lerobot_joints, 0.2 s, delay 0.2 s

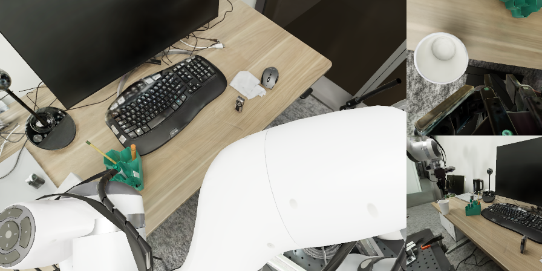R joints 17 30 28 -101 -28 119 -138, 495 398 194, 6 -18 -98, 27 -95 19, 25. Camera 309 311 857, 34 -30 -89, -64 -77 1
{"j1.pos": 17.4, "j2.pos": 30.0, "j3.pos": 28.5, "j4.pos": -100.7, "j5.pos": -27.8, "j6.pos": 119.1, "j7.pos": -137.5, "grip.pos": 28}

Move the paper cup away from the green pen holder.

{"j1.pos": 16.8, "j2.pos": 40.1, "j3.pos": 32.3, "j4.pos": -94.5, "j5.pos": -25.9, "j6.pos": 126.1, "j7.pos": -152.4, "grip.pos": 28}
